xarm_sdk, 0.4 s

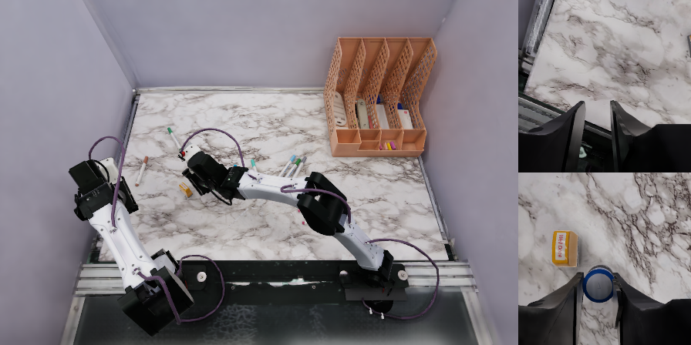R 298 240 75, 51 60 -62, 76 -65 0, 27. L 167 423 153, 45 22 -87, 45 -89 0, 25. Camera -160 44 959, 48 -1 -88, -1 -100 0
right.set_servo_cartesian([298.4, 239.9, 74.6, 180.0, -51.9, 49.8])
right.set_gripper_position(256)
left.set_servo_cartesian([167.2, 423.0, 152.6, 179.8, -30.1, 26.8])
left.set_gripper_position(240)

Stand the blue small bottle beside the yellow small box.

right.set_servo_cartesian([293.8, 233.5, 48.9, 179.4, -49.2, 50.3])
right.set_gripper_position(404)
left.set_servo_cartesian([167.0, 422.9, 152.4, 179.8, -30.1, 26.8])
left.set_gripper_position(246)
